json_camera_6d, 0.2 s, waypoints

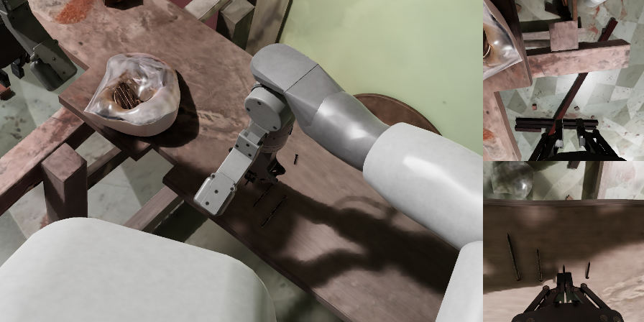R 16 24 990, -13 42 90, -82 -56 15, 1. L -336 -124 896, -17 49 86, -62 62 -47, 18. Camera 876, 17 -49 -86
{"right": {"position": [0.016, 0.024, 0.990], "rotation": [-0.562, 0.717, -0.413, -0.818, -0.557, 0.146], "gripper": 0.001}, "left": {"position": [-0.336, -0.124, 0.896], "rotation": [0.766, 0.611, -0.199, -0.621, 0.624, -0.474], "gripper": 0.018}}

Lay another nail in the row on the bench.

{"right": {"position": [0.014, 0.029, 0.996], "rotation": [-0.588, 0.695, -0.414, -0.800, -0.575, 0.170], "gripper": 0.000}, "left": {"position": [-0.336, -0.124, 0.896], "rotation": [0.767, 0.610, -0.198, -0.620, 0.626, -0.474], "gripper": 0.018}}
